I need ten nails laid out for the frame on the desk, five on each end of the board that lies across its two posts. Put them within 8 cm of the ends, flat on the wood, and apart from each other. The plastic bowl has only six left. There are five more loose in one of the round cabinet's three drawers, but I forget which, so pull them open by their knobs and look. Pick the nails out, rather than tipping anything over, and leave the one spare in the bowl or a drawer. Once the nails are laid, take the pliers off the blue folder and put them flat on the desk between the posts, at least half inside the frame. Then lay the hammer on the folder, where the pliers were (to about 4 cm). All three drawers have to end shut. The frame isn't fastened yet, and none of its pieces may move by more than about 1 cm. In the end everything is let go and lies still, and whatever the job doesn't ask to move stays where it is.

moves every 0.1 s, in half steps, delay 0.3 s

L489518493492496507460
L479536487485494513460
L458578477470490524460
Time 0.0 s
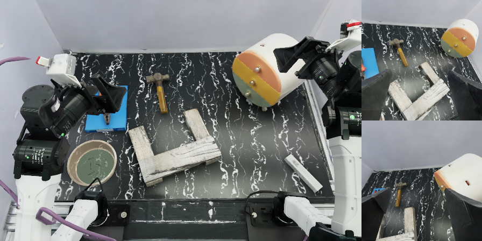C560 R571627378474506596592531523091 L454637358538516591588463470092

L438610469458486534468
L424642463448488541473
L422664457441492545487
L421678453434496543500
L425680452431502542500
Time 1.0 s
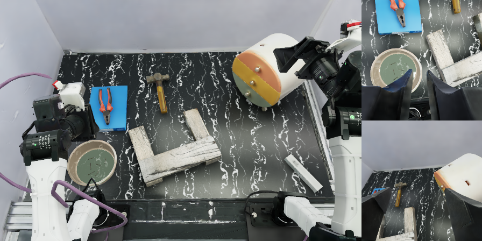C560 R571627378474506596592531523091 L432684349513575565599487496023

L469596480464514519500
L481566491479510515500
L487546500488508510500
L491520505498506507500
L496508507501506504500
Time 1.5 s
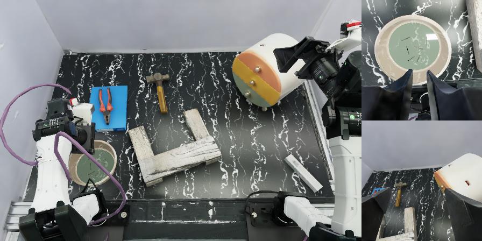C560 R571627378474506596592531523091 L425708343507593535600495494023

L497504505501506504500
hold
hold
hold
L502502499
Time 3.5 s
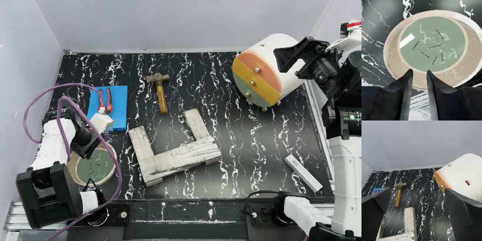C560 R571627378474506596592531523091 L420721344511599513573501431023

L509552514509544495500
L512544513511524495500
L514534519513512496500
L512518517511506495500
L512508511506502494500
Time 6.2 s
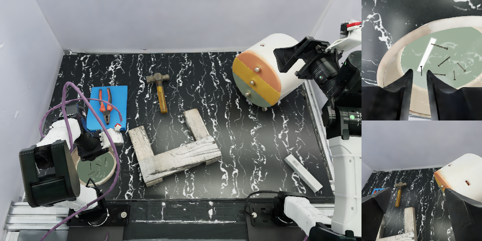C560 R571627378474506596592531523091 L421735346519598505530500405023

L495516489492498500500
L495516489492498500500
L495516489492498500500
L494516487492498500500
L494516487494498500500
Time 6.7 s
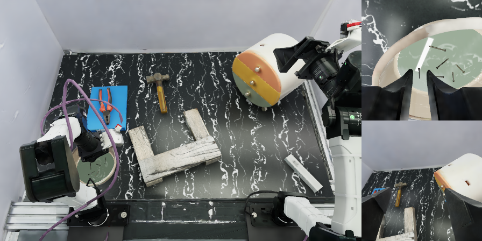C560 R571627378474506596592531523091 L421736346519598502530496405023

L494516487494498500500
L495516489494498500500
L495516489494498500478
L495516489494498500478
L497516482492498500487
L497512484492498500500
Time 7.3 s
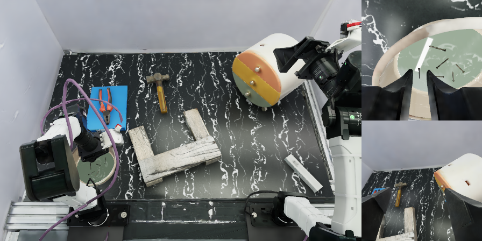C560 R571627378474506596592531523091 L421736346520598502530496405018

L497512484492498500500
L497512484492498500500
L498496488499498502500
L500480494503498503500
L493454492
L489428491
L486412496
L484404503
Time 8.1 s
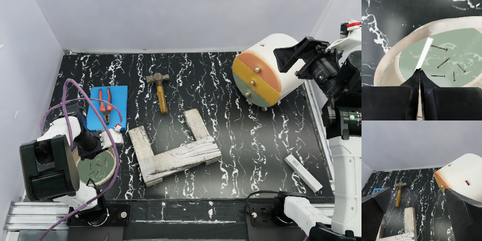C560 R571627378474506596592531523091 L421735345520598502530496405000

L489424497
L493442490
L495464489
L494474494
L492478500
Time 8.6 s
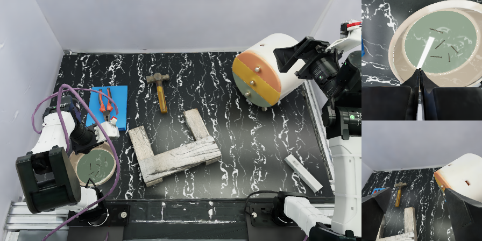C560 R571627378474506596592531523091 L420722346519598503530497405000

L491480505506498505500
L490480509506498505500
L490482509506498505500
L493490504
L496498499
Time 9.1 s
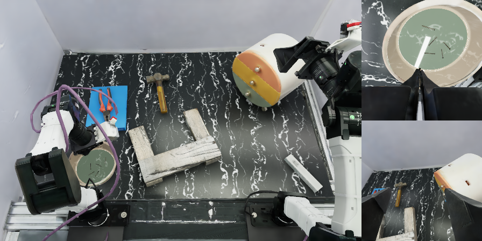C560 R571627378474506596592531523091 L420721344520598501530495405000

hold
hold
hold
hold
hold
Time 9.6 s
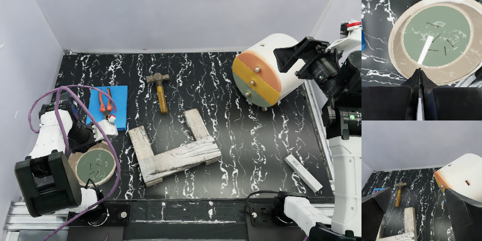C560 R571627378474506596592531523091 L419719345518598503530498405000

hold
L518500497
L535496491
L576494481499498502500
L610494470
L639498455494492502500
L646500451494484502500
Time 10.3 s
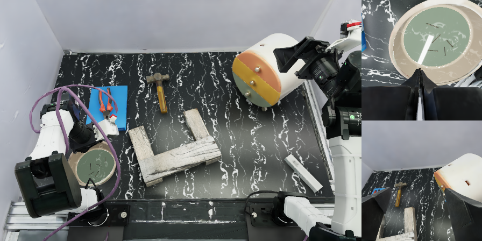C560 R571627378474506596592531523091 L421718345517598504530499405000

L648502451492478502500
L648504451494474500500
L640504457496472499500
L635502471499470498500
L621506486503472495500
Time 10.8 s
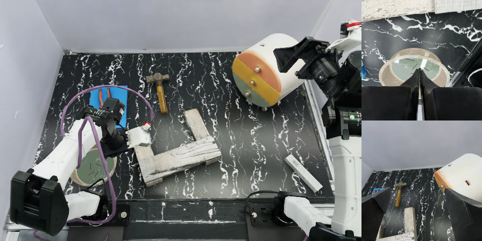C560 R571627378474506596592531523091 L452715336515599502523498403000

L612512497506474494500
L580530503508478491500
L555542510508482493500
L536542514506486492500
L520546511505490496500
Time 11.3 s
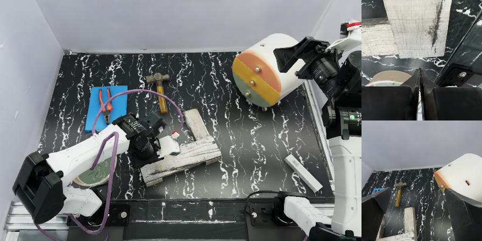C560 R571627378474506596592531523091 L471717329514599500529496404000

L515536508503494497500
L512526507
L512516507
L509516503
L507516502
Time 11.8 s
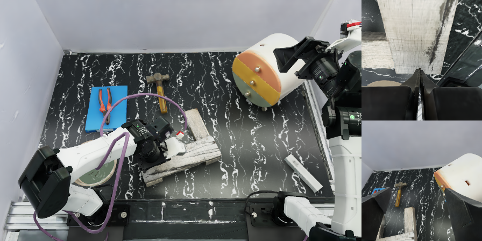C560 R571627378474506596592531523091 L475722331516599504535498407000

L507516502
L506512500
L506508500
L504504501
hold
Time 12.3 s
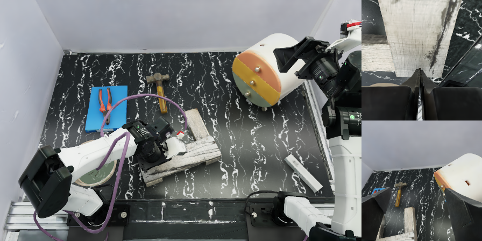C560 R571627378474506596592531523091 L476723331517598505536498407000

hold
hold
hold
hold
hold
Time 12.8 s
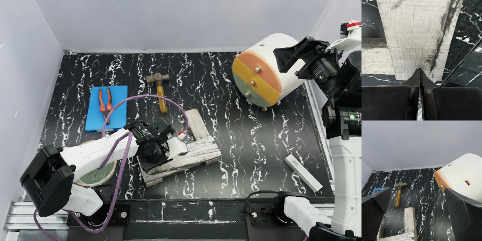C560 R571627378474506596592531523091 L477724331517598505536499407000

L498500499498500501514
L498500499498500501511
L498500499498500501509
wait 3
L498478499501504502500
L498456499
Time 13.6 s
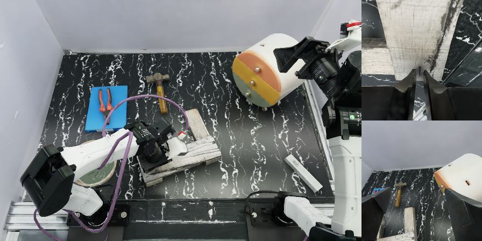C560 R571627378474506596592531523091 L477724331517598505536499407012

L451446504502524508511
L411440517505542511511
L358456521507560515508
L329470523505574517500
L317490516501584518500
L316502508496592520500
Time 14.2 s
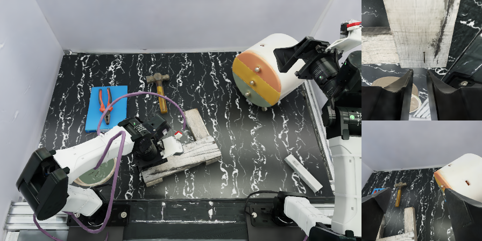C560 R571627378474506596592531523091 L469719332513599503529499404022

L337514506493594517500
L356524507491594513500
L405550504492582509500
L451570503495566506500
L490576509501550504500
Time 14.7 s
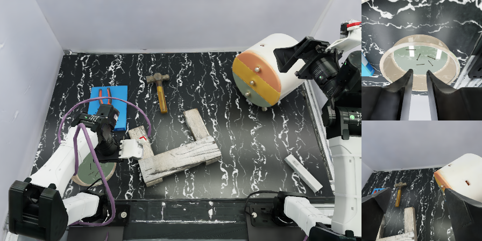C560 R571627378474506596592531523091 L432718336505600500492501400022

L500568521511532501500
L499548530517518501500
L499536532519512500500
L500520527515508502500
L500508521511506501500
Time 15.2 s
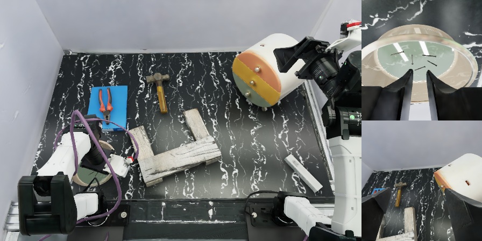C560 R571627378474506596592531523091 L426731334503600495468496405022

L498502515507504502500
L498500507
hold
hold
hold
